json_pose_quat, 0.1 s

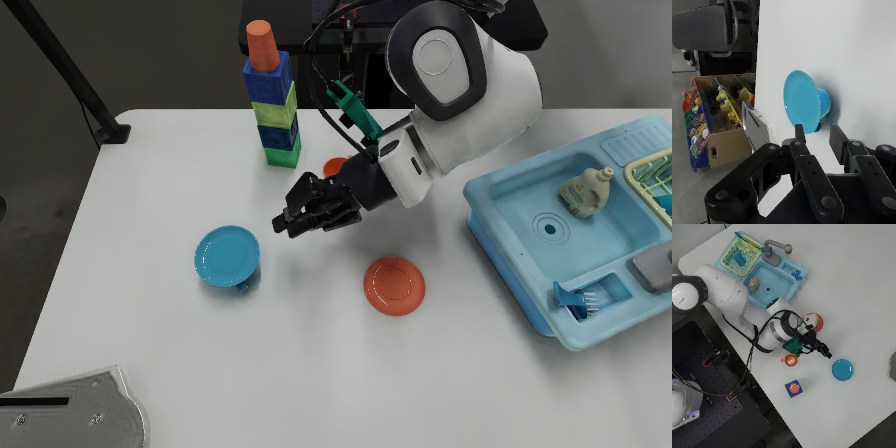R 576 -206 98, 21 -83 -52, -12 50 -86, 31. Camera 813 -144 558, -46 1 -89, 3 100 0
{"arm": {"position": [0.576, -0.206, 0.098], "rotation": [0.063, -0.107, 0.864, -0.488], "gripper": 0.031}}

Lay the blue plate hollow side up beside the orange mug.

{"arm": {"position": [0.575, -0.211, 0.093], "rotation": [0.059, -0.109, 0.863, -0.489], "gripper": 0.032}}
